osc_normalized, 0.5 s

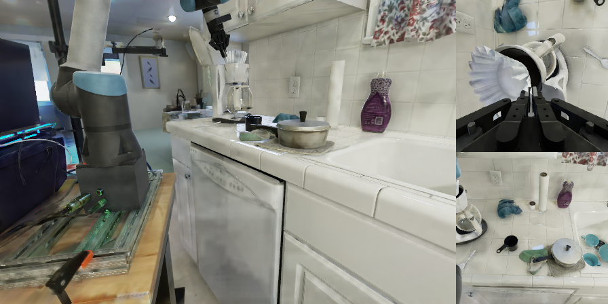R 402 584 355, 33 16 -93, -82 -45 -37, 3. Camera 232 -642 184, 14 95 -28, 99 -15 -2

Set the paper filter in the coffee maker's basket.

[0.002, -0.001, -0.129, 0.000, 0.000, 0.000, 0.96]
